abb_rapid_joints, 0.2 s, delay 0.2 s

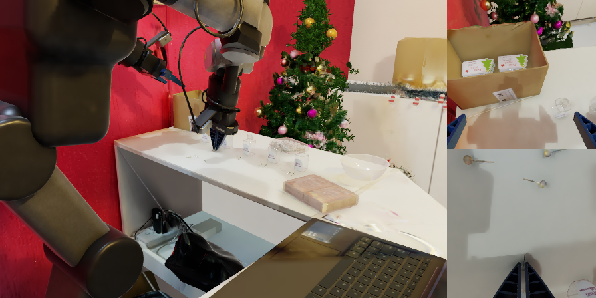R joints -74 -26 79 -64 102 -53 -43, 450 35 14, 13 29 -95, -16 95 27, 4. L joints -5 10 5 -137 -163 -79 -88, 441 214 184, 81 -13 -58, -16 -99 0, 101. Camera -386 -770 383, 70 65 -31, 68 -73 0
T_ROB_R: MoveAbsJ [-74.4,-25.8,78.7,-63.6,101.8,-52.9,-42.5], vmax, fine, tool0;
T_ROB_R: g_MoveTo 3.5;
T_ROB_L: MoveAbsJ [-5.3,10.2,4.9,-136.7,-163.3,-79.4,-88.1], vmax, fine, tool0;
T_ROB_L: g_MoveTo 101.0;

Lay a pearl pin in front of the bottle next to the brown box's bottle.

T_ROB_R: MoveAbsJ [-74.4,-25.8,78.5,-63.7,101.8,-52.8,-42.5], vmax, fine, tool0;
T_ROB_R: g_MoveTo 18.5;
